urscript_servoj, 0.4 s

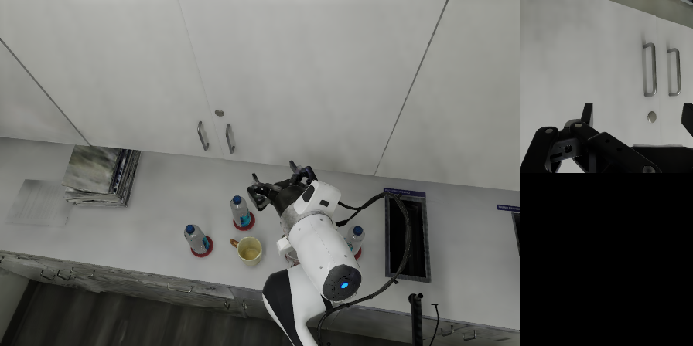R joints 66 -45 -43 -110 -32 143 2, 574 37 677, 85 36 -39, -39 92 2, 88. Camera 148 -2 1408, 49 8 -87, 4 -100 -7
servoj([1.1490, -0.7842, -0.7423, -1.9211, -0.5645, 2.5021, 0.0393])
rq_move(0)

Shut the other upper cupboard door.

halt
